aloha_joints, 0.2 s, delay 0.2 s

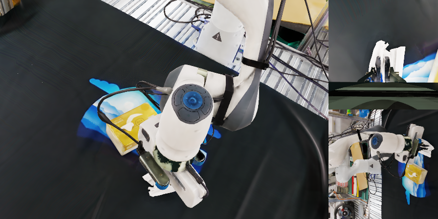R joints 3 26 8 -124 -8 149 84, 553 109 39, 0 0 -100, -38 -93 0, 5. Camera 883 191 765, -57 -21 -79, -52 84 14
[0.046, 0.450, 0.143, -2.159, -0.141, 2.604, 1.472, 0.06]

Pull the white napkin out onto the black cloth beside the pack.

[0.044, 0.468, 0.145, -2.145, -0.149, 2.609, 1.474, 0.00]
